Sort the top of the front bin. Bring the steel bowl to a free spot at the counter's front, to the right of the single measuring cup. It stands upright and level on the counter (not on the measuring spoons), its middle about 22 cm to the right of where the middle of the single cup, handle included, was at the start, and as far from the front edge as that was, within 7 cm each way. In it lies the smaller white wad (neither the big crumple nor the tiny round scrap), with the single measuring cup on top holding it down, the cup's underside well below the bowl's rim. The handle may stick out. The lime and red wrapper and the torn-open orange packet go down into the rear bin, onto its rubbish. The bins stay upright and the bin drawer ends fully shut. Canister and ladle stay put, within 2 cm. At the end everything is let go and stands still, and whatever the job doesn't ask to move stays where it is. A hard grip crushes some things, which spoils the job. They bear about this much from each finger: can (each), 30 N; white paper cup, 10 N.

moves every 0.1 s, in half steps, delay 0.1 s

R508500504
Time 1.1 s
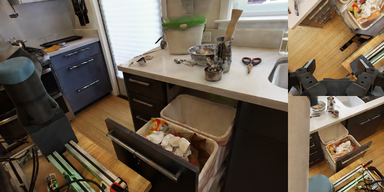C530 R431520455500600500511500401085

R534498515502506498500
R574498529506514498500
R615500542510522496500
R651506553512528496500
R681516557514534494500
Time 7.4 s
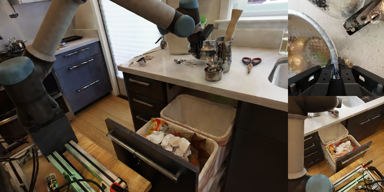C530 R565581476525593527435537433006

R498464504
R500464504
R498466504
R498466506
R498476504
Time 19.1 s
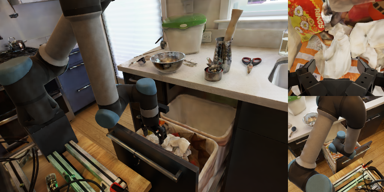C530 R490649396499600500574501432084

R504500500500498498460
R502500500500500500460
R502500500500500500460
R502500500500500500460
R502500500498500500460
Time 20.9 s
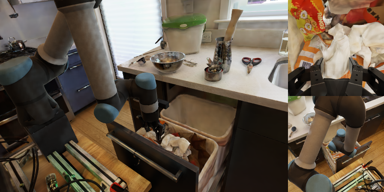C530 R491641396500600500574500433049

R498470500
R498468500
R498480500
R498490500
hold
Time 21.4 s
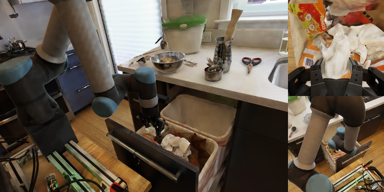C530 R491637396500600500574500433049

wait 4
R504494502
R518482510
R540462525
R561438539
R575414553
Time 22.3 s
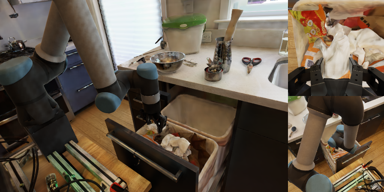C530 R495632399499600500574500433049

R579392567
R579372579
R570352591
R558340599
R540334603
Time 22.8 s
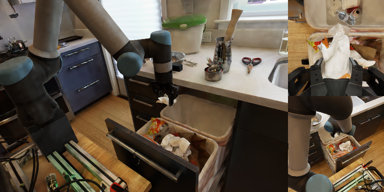C530 R511605416499600500574500433049

R524336598
R508346590
R499366576
R493394558
R495432536
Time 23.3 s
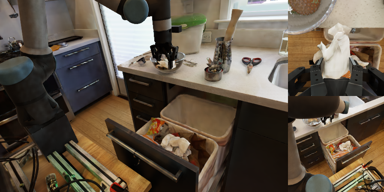C530 R513569437499600500574500433049

R500468518
R504492506
R504498502
R504498502
R504498502
R504498502
hold
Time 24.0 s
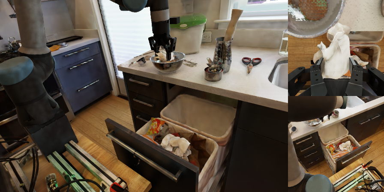C530 R513566439500600500574500433049

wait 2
R511504538
R530514629
R536528715
R523530706
R504518612
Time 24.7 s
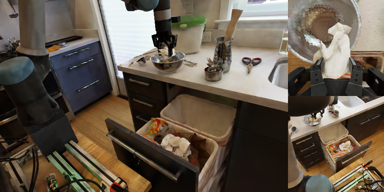C530 R519569469500600500574500433049

R497506530
hold
hold
R498502498
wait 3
R500512498
R500522500
R500530500
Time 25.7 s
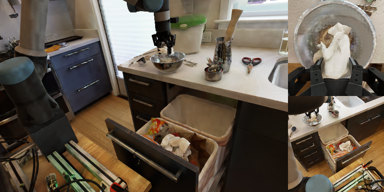C530 R518570473500600500574500433049

R500530500
R500530500
R500532502
R500532502
R500532502
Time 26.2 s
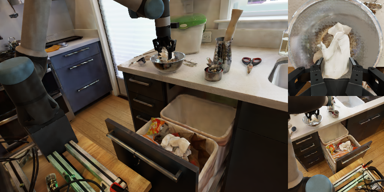C530 R519578473500600500574500433049

R500532500
R500532500
R498532502
R500532502
R498532500
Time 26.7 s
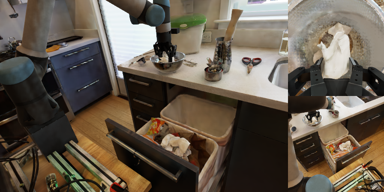C530 R519583473500600500574500433049

R498532500
R498528500
R500526500
R500516500500500500521
R498510500500500500521
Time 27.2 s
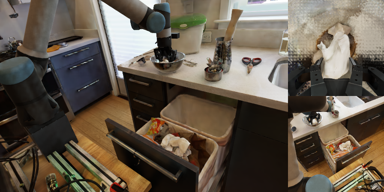C530 R519589473500600500574500433049

R498502500500500500521
R498502500500500500516
R500502500502500500505
hold
hold
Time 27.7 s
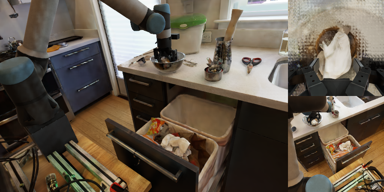C530 R519590473500600500574500433070

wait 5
R500490500
R500482500
R500472500
R502468500
R504464500
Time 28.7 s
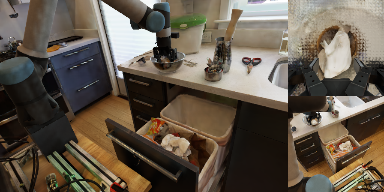C530 R518588473499600500574501433070

R504464500
R504464502
R504464502
R504462502
R504462500
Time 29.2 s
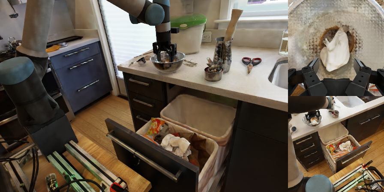C530 R518581473499600500574501433070

R504462502
R504462502
R504462502
R504462502
R504474502
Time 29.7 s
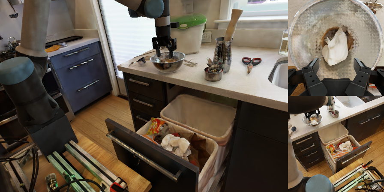C530 R518575473499600500574501433070

R504484502
R502492502
R502492502
R504492502
R502494500
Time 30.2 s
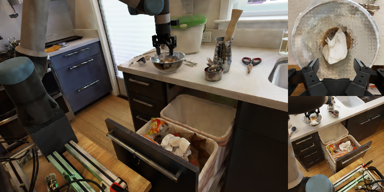C530 R519573473500600500574501433070

R500496500
hold
hold
hold
R496494514498504498500
R487482540496516494500
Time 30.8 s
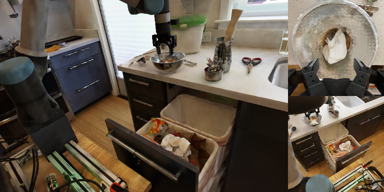C530 R519572474500600500574500432070

R485476550494520492500
R489482534496514494500
R498492512
hold
hold
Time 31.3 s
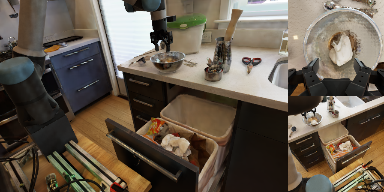C530 R516569480503600497567496426070

hold
R500500504
R494502510500504498500
R484508520498510496500
R471512532498516492500
R463518541496522490500
R453520547496526486500
R445522551496528486500
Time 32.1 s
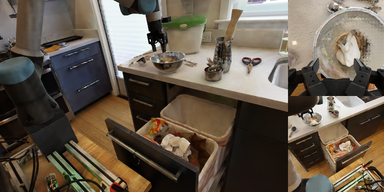C530 R510571487510599495557490418070

R437524555498530484500
R433524557500534482500
R427522557502536480500
R423520555506536478500
R419518553508536478500
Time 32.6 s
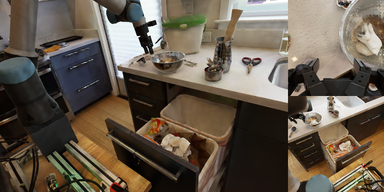C530 R495576500522597492531485406070

R419516549510536478500
R419514543510534478500
R423512537512532480500
R427510533514530482500
R434508527514528484500
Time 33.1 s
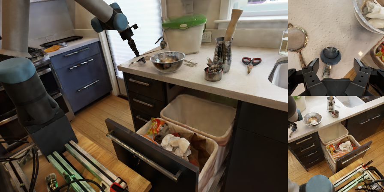C530 R479578510535593492505490401070

R442508521512524486500
R452506515510518488500
R464504509508514492500
R476502506506508494500
R490502502
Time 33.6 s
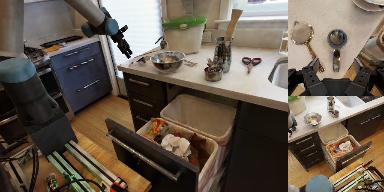C530 R468579514543590495488500401070

R496502500
R498502498
R498504498
R498504496
R500502498
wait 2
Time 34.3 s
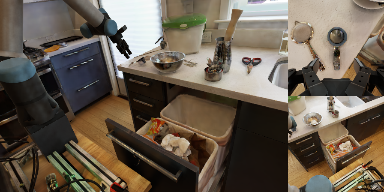C530 R467579514544590495488500401070

hold
R506508498500500500466
R510516496500500500466
R514524496500502500466
R514526496500502500481
R514528496500502502495
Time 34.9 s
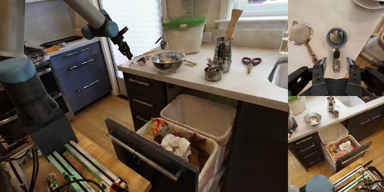C530 R469583514544590495487500401036

R516526496
R516526496
R516526498
R516526500
R516526500
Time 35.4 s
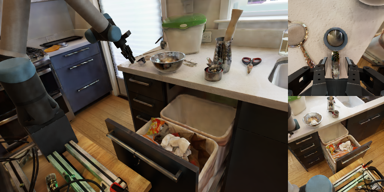C530 R472588513543590494487500401036

R514522500
R512518500
R508510500500502498464
R506504502500502498464
R504500502500500500465
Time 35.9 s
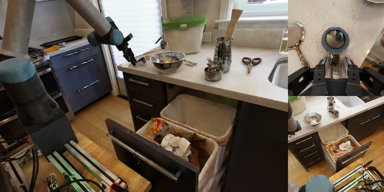C530 R474592513544590494486500401021

R502500502500500500479
R502502502500500500484
R502502502500500500484
R500502502500500502484
hold
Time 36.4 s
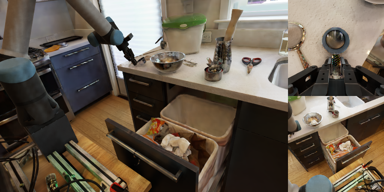C530 R474592513544590494486500401016

hold
hold
hold
R498492500
R496482500
R494474500
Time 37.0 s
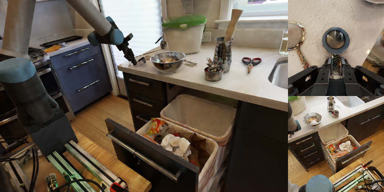C530 R474591513543590494486500401016

R494470502
R494468502
R494466502
R494466504
R494466504
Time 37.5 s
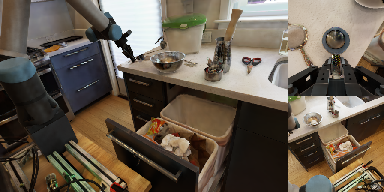C530 R472586513542590493486499401016

R496476504
R498486502
R500492502
R502492502
R500494502
R500494502
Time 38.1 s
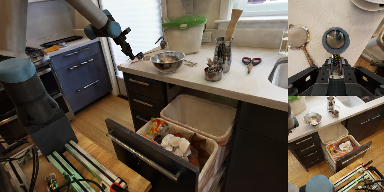C530 R472582513543590494486499401016

R500496502
hold
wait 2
R510492496498496502490
R532472487494488508490
R560446471488478514490
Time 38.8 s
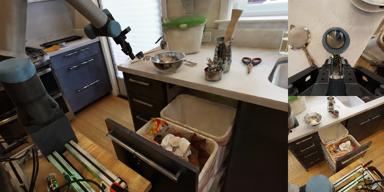C530 R473581513542590494488499401016

R579426455486470520490
R579418445486468522490
R567424445490470522490
R545444461494480514490
R522474480498490508490
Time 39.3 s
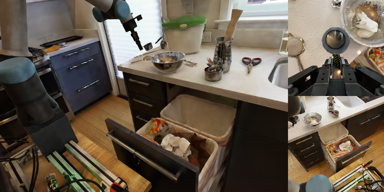C530 R489564502529595493512489401016

R506494494
hold
hold
hold
R504502494498498500490
R512504482498494504490
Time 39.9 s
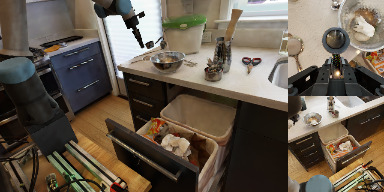C530 R489563501528596493514489402016

R525506466496486510490
R537508449496478516490
R545508437496470518490
R549510427498466520490
R549508421500464520490
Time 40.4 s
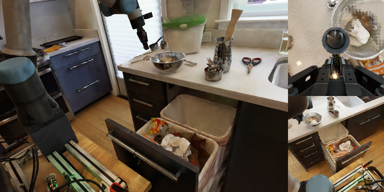C530 R497565490519598494533488406016

R547506419504464518490
R545504421506466516490
R539502429506468514490
R531502437506474512490
R523502450506478510490
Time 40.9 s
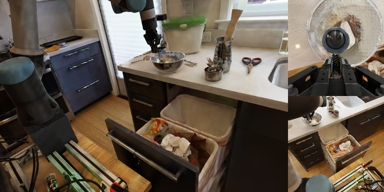C530 R506566474508600500555496417016

R515500468504488506490
R506500486502494502490
hold
hold
hold
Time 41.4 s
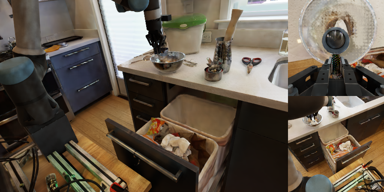C530 R509566469504600503562500421016

hold
R500510500
R502518502
R502526502
R502530504
R500532502
R500530504
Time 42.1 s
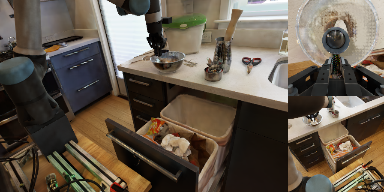C530 R510570469505600503562500421016

R498528502
R498528502
R496528502
R496528502
R496526502
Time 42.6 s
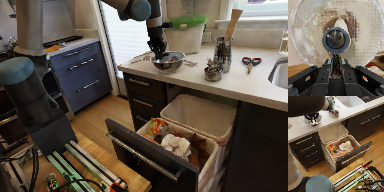C530 R510575470505600503562500421016

R496524502
R496516502500500502522
R496510502500500502522
R496508502500500502522
R498506502500500500515
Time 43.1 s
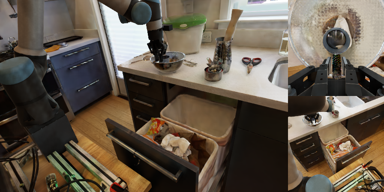C530 R510577470504600503562500421035

R498506500
hold
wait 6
R500490500
R500480500
R500470500
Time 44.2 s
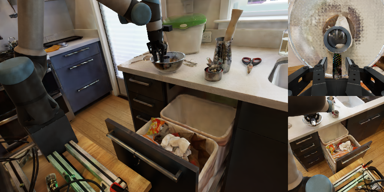C530 R509577470504600503561500421038

R500466498
R500464492500500500540
R500464488500500498540
R498466484500500498540
R496466482500500498535
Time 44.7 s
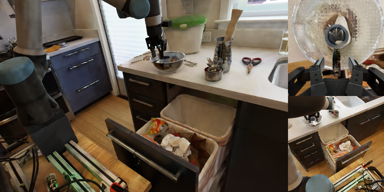C530 R508571468504600503562500421061

R494470478500500500524
R494470478500500500512
R496480486
R498488492
R500496498
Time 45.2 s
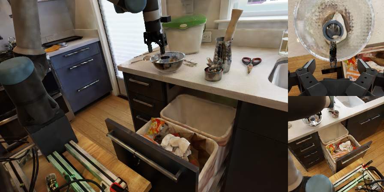C530 R507567465504600503562500421085

R500496498
R502494498
R502494498
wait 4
R492504484500508500500
R469520445502524500500
R438538401502546502500
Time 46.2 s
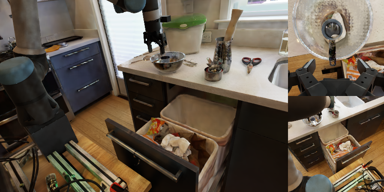C530 R506567463504600503559500419085

R414548377502560504500
R410546386500558504500
R431534421500542502500
R465518463500520500500
R490506490500506500500
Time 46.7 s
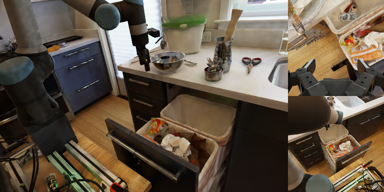C530 R490575441503600502525502403085

hold
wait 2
R506516498500506500500
R520554486502518500500
R534606471502538502500
R541656455502554504500
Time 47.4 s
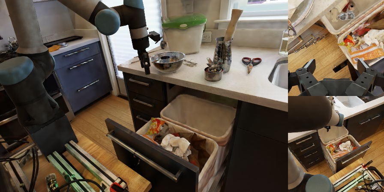C530 R493584438504600503514503401085

R533688445502566504500
R517702438502570504500
R497698440502570504500
R481678446502564504500
R473640458502552504500
